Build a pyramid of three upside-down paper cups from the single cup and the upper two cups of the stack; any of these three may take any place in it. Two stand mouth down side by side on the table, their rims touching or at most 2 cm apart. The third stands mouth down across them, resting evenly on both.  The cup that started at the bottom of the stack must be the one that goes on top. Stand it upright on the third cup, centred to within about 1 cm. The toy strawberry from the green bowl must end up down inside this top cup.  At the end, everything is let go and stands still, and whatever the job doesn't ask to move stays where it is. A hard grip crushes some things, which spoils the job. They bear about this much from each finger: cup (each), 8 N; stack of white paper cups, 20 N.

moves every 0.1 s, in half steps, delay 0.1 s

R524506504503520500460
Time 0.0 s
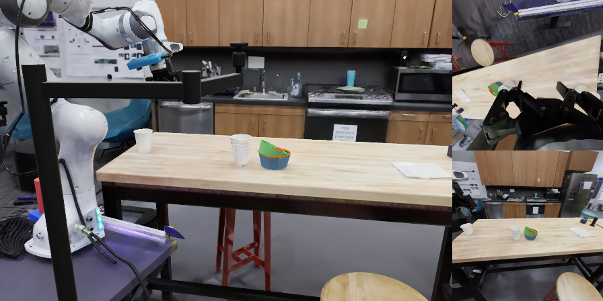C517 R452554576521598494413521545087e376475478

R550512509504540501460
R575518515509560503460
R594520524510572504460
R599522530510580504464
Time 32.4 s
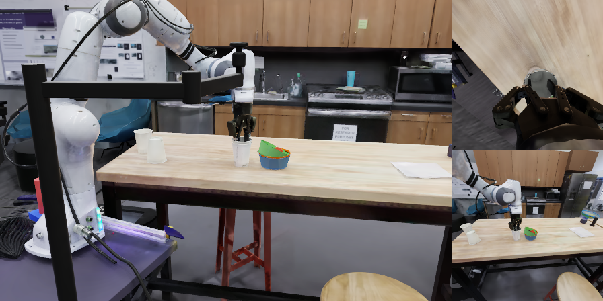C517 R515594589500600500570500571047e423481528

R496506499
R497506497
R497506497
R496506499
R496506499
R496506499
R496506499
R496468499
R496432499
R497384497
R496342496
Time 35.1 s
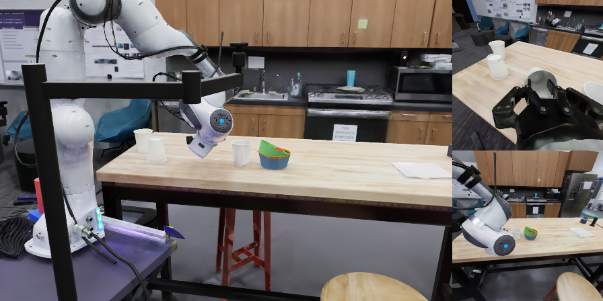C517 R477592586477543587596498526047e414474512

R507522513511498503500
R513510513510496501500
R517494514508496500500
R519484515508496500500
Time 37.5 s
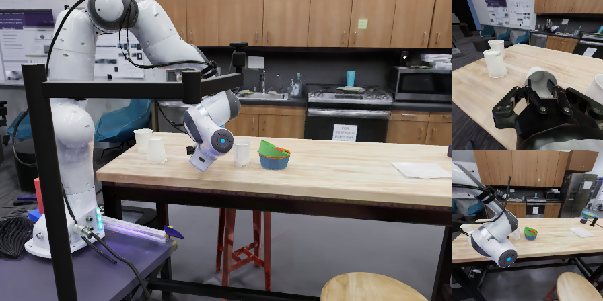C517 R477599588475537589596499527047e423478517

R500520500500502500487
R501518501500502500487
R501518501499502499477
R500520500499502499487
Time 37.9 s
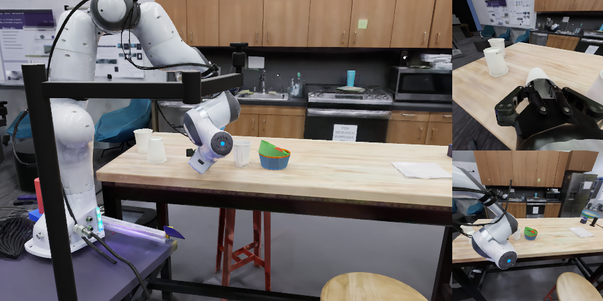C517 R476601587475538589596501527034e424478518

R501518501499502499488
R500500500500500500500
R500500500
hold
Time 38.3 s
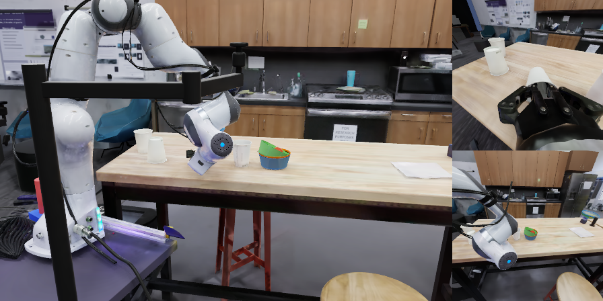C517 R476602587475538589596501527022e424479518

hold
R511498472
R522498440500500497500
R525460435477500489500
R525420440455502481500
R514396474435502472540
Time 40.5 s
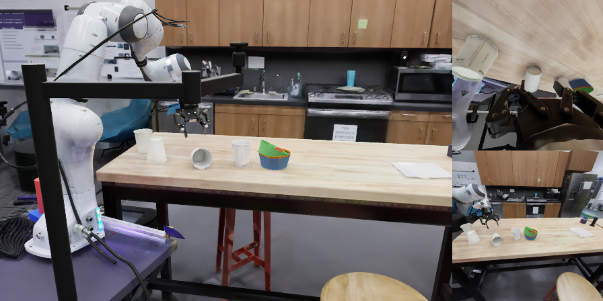C517 R471593607525580445594495535076e417485542

R511542500487502504500
R504512504494502506500
R494496509497500506500
R489496509499498507500
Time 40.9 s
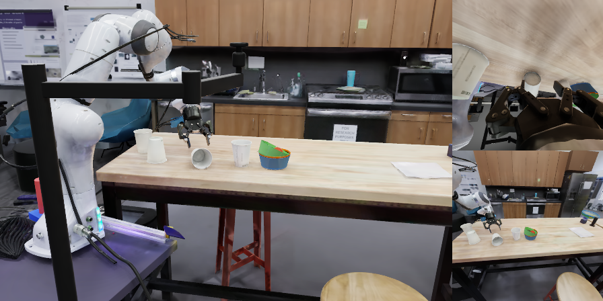C517 R474601607525574438594496533076e423492550

R487502507499496507500
R486506506499496507500
R489506503499498507500
R490506502499498507500
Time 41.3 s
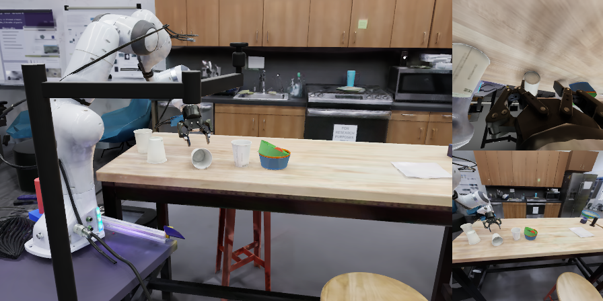C517 R474600608525574438594496534076e422492550

R493504501
R496502501
hold
hold
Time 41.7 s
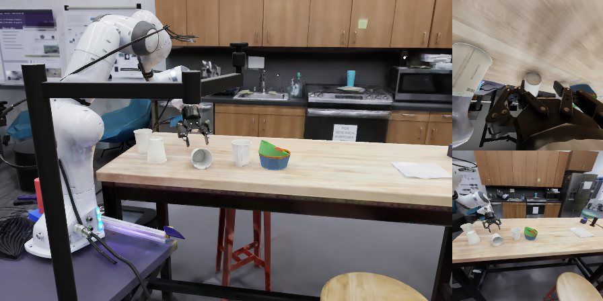C517 R472601608524574438594499535076e422493550

hold
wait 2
R501508479500508500500
R501514462497516500500
R505518443496518499485
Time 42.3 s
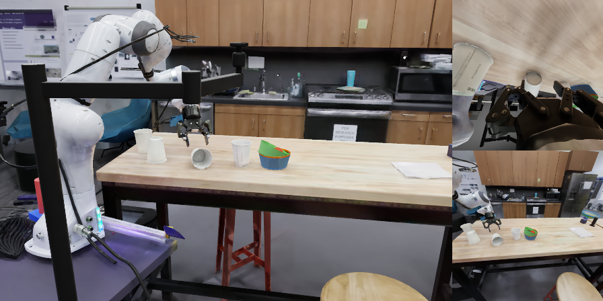C517 R472601607522575437594500533076e423493550

R508520435494518497485
R506518436496514496487
R505512441497512494500e484482487
R502508446497510494500e477478489
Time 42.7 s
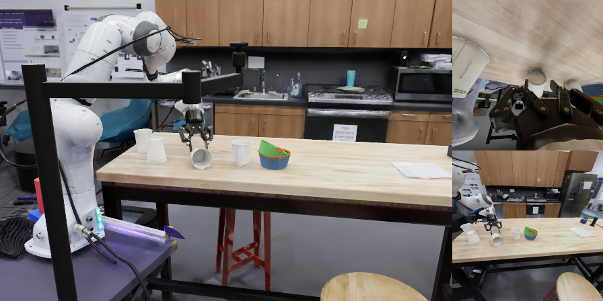C517 R474603600516573433597503526060e425493549

R504504450499508493500
R500500466501504493500
R498496479504500493500
R496500487504500493500
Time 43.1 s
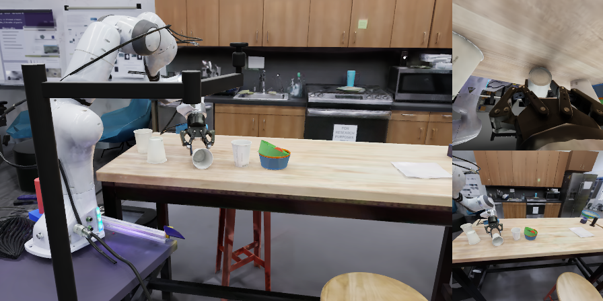C517 R475605594513571430598504522060e425493549

R494506489503498494500
R496508490503498494500
R497506492504500493500
R499504493504500493500
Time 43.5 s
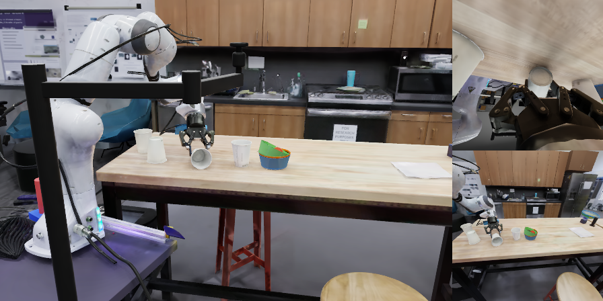C517 R474605593513570430598504522060e424492549

R500504494504500493500
R500504494504500493500
R500504494504500493500
R500504494506500494500
R500502494
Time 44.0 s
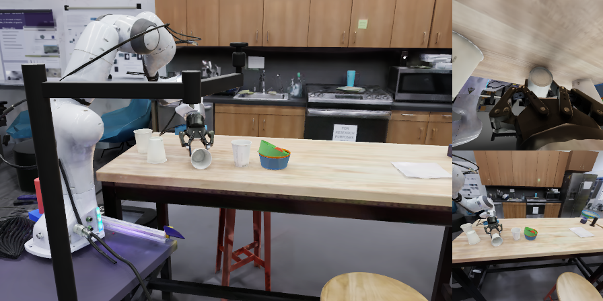C517 R474605593514570430598503522061e424492548

R500502494
R500502494
hold
hold
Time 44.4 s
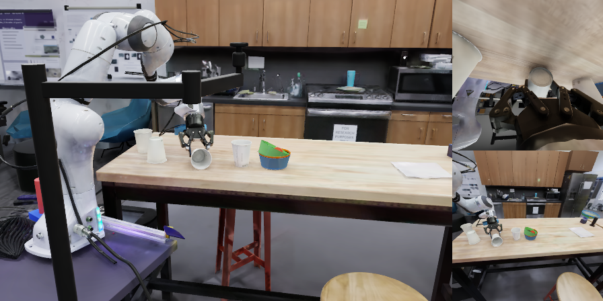C517 R474606592515572432598500522061e422491547

hold
R499504501
R499506501
R499506501
R499506501
R499506501
R499506501
R499506501
R499506501
R500506503
R500506503
R500506503
R500510503
R500512503
R500512503
R500512503
R500512503
R500512503
R500512503
R500512503
R500512503
R500512503
R497480503501498501500
R497450503503498503500
R487432502523488517500
R480416500541480532500
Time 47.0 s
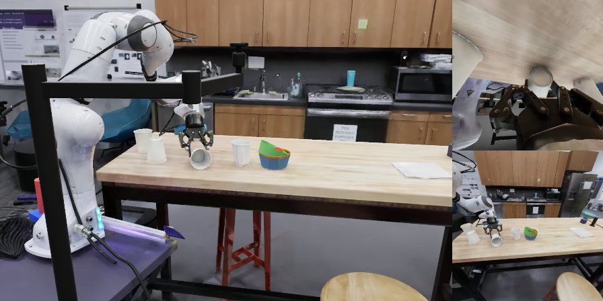C517 R473605592514572433598501522061e421489546

R477416495557472542500
R476420482564468543500
R474430475567466543500
R470442473567464543500
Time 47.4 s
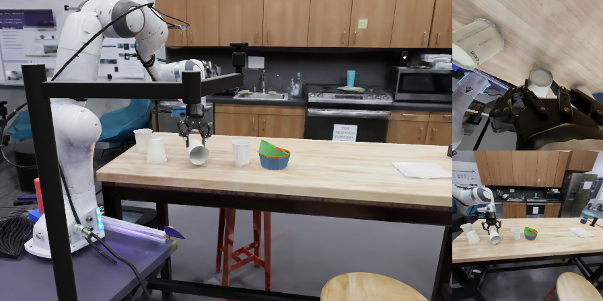C517 R470598595501590456593515534061e415480534

R467450476567464540500
R467454479567464540500
R469456481567464540500
R470456485568462539500
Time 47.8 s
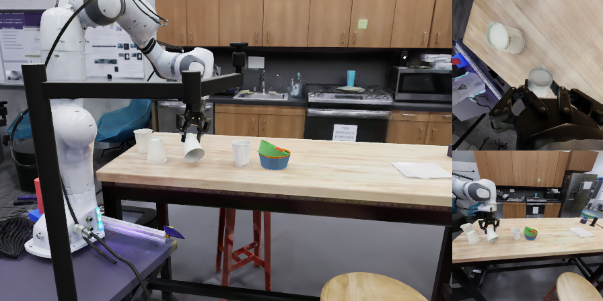C517 R465592593482598488582522553061e407473521

R472458489568462539500
R470460490570464540500
R465462490568462542500
R463460492568462545500
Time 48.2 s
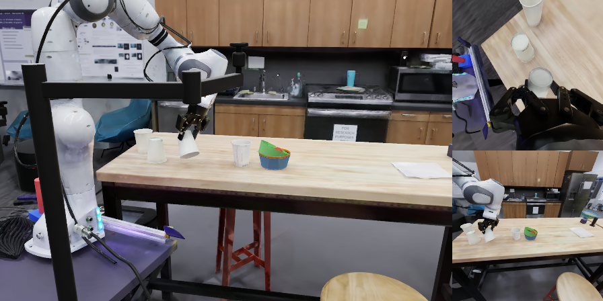C517 R461589592460590518569516571061e404472516

R463468495568462545500
R466478500568462545500
R469508509553470535500
R473532516537476525500
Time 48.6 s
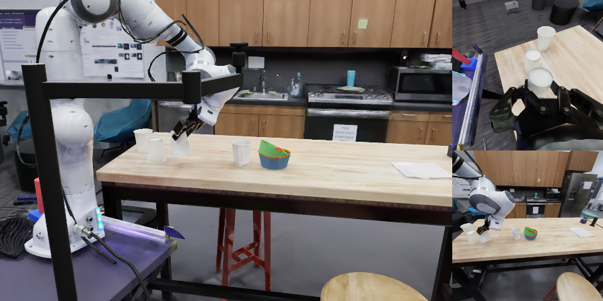C517 R455587590439570537555504583061e409473516

R479536521523482514500
R480528523514486508500
R486514523510490504500
R490508521507492501500
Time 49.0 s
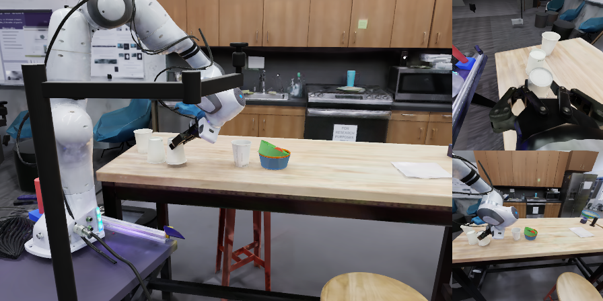C517 R452595590431560541551500586061e417476519

R495498520506492500500
R500494517506492497500
R502490516506492497500
R504488516506494497500
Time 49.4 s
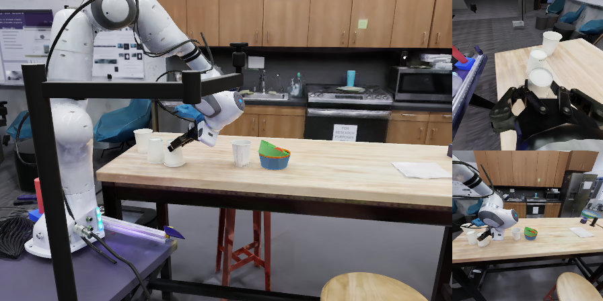C517 R450597591430559541550500587061e419477520

R504488516506494497500
R503488514506494497500
R502490513503494497500
R502492510
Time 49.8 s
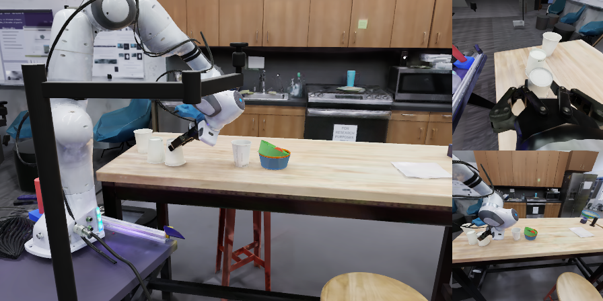C517 R451596592430559541549498587061e419477521

R499494504
hold
R499500496
R499500496
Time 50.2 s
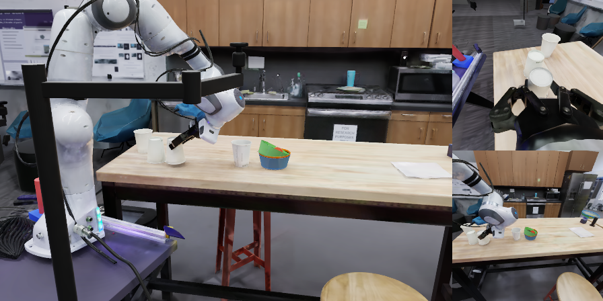C517 R451595593430559540548497588061e419477521

R499500496
R500500494
R500498494
R500498494
R500498494
R501498496
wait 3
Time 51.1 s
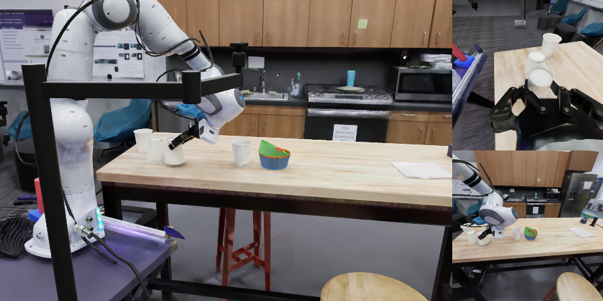C517 R451595593430559540547497588061e419477521

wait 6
R497508497499500501500
R496516496497500503500
R494518494
R494518494496500504500
R497512497
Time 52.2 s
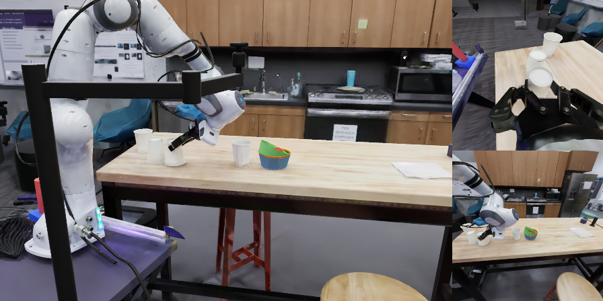C517 R450597592429559539547499588061e420477521

R499508499
R500502500499502499527
R500502500499502499527
R500502500499502499525
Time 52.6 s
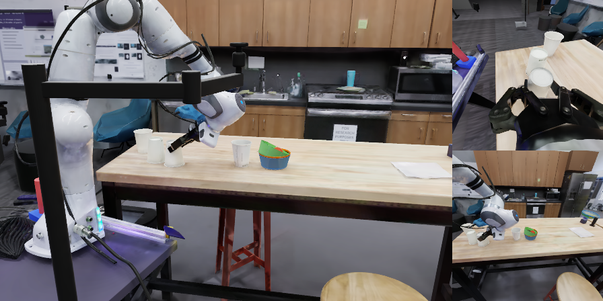C517 R450598592428558538547500588067e421478522

R500502500499502499515
R500502500499502499506
hold
hold
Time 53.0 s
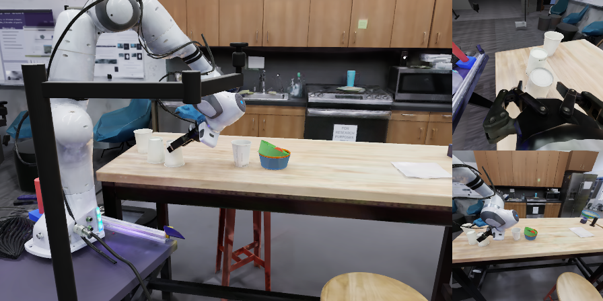C517 R450598592428558538547500588087e421478522

hold
hold
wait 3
R517476489
R537450477
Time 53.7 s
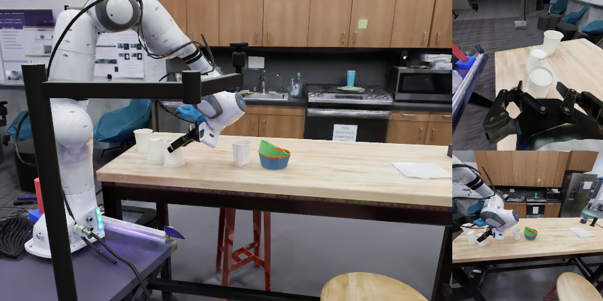C517 R450598592429559539548500588087e420478522

R551412477497498494460
R555382478496496490460
R500396525490492473460
R440422570483488458460
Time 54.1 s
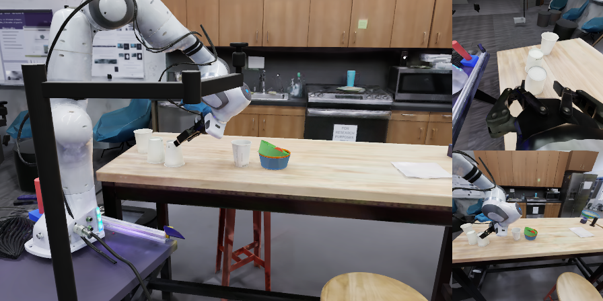C517 R458589589432563538548499588070e417476519

R387452604475484445465
R357474623471482435474
R350482622471482432484
R358484613472484431494
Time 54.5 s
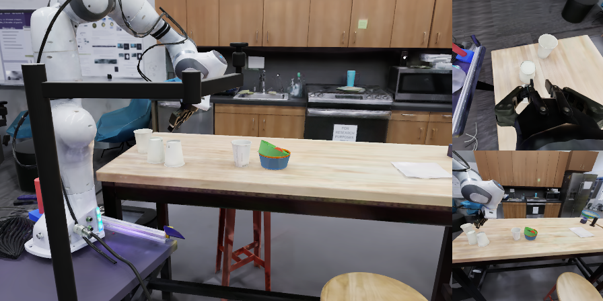C517 R445581605449583525541498591033e402472516

R371484609474486432500
R378486610474486435500
R389496610477488441500
R399506614480488446500
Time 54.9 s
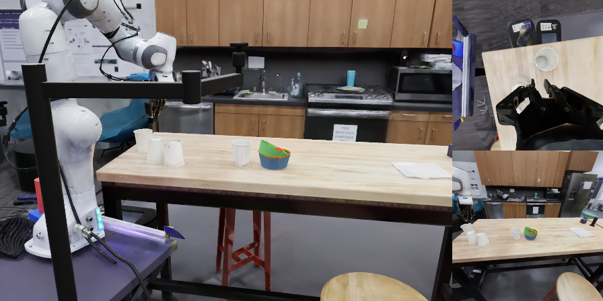C517 R423578622482598508533499595030e390471515

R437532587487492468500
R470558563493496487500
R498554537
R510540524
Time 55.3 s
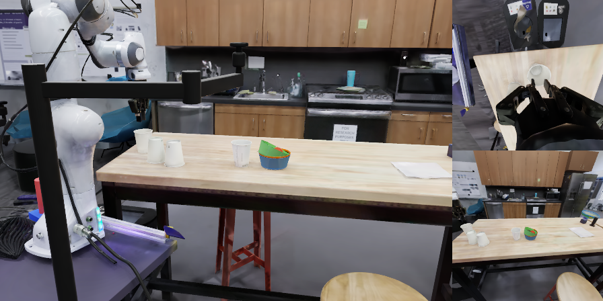C517 R412581632502600501529498596030e391472520

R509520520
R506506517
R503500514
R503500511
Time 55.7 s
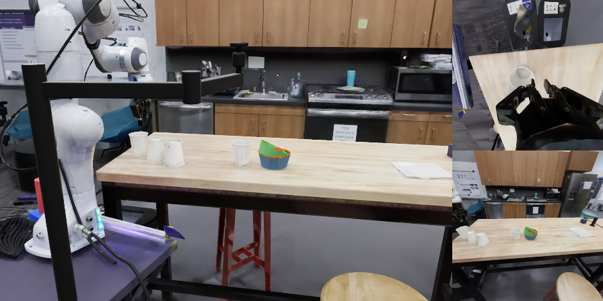C517 R412584633501600500529499596030e394473524

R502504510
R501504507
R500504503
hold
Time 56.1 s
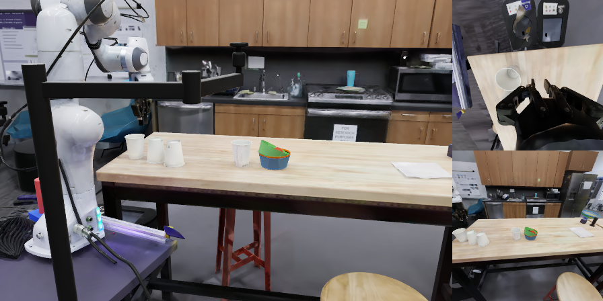C517 R413584634501600501529499596030e395473525

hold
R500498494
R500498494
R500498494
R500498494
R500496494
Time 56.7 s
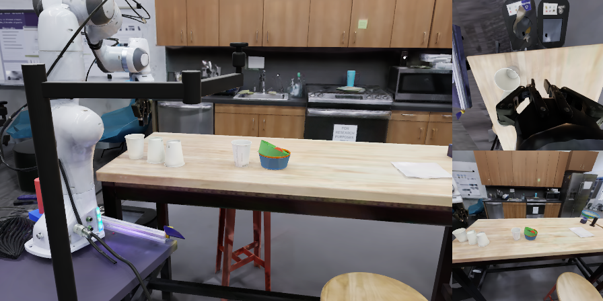C517 R413585635500600500529500596030e396473525

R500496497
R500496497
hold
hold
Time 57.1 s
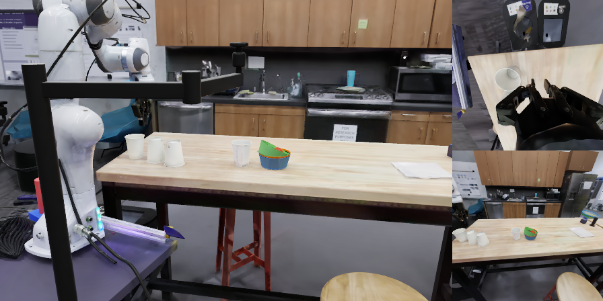C517 R413585635500600500529500596030e396473525

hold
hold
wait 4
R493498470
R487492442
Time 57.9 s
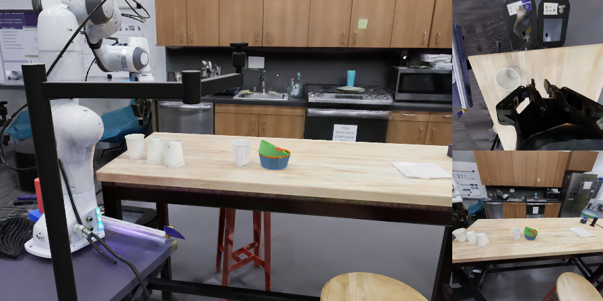C517 R413584634500600500529500596030e395473524

R475484400
R468474367
R473488379
R481508403
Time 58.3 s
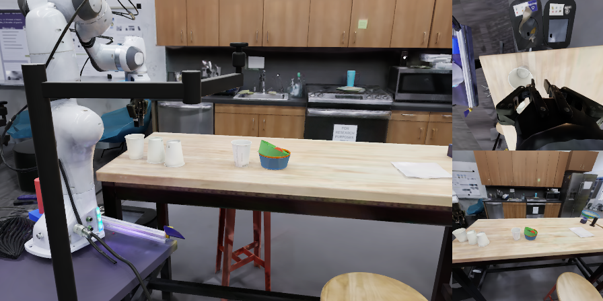C517 R410583623500600498528502596030e388471517

R487514439
R491514472
R494508497507500504500
R494506509507500504500
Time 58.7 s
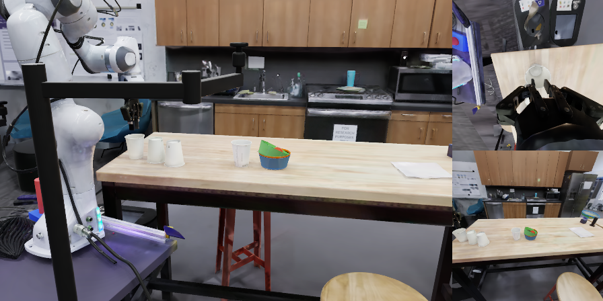C517 R408584612502600496528503596030e380471508

R494504511507500504500
R493504513507500504500
R493504510507500504500
R496504507
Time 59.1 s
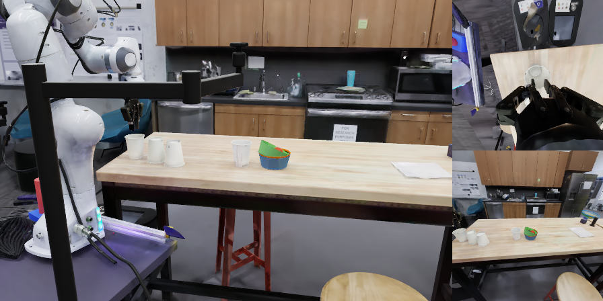C517 R408584612501600499529501596030e380471507

R497502503
hold
hold
hold
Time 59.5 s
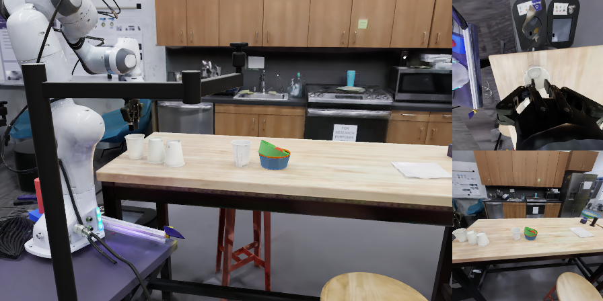C517 R408584613500600500529500596030e381471507

R500516500
R501532499
R501548496
R501556496
R500544500
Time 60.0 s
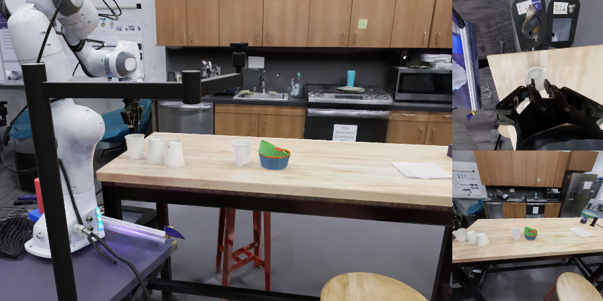C517 R408588612500600501529499596030e381471508

R500528503
R499512504499500499517
R501504504497498497517
R500502503497498497515
